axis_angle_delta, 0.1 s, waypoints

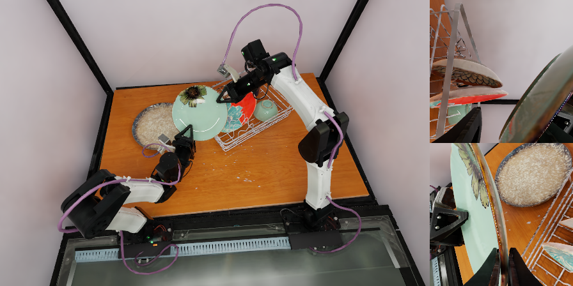R 380 0 282, 4 78 -63, 78 -41 -46, 6. L 310 114 198, 95 -32 4, -3 2 100, 36. Camera -161 36 883, 52 -1 -86, -6 -100 -3

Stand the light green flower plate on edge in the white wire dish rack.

right position: 2.3 -2.4 2.0; rotation: 0.04 -0.80 -0.60 7.0; gripper: 0.0
left position: 0.8 2.2 -3.6; rotation: 0.57 0.82 0.00 7.1; gripper: 3.5
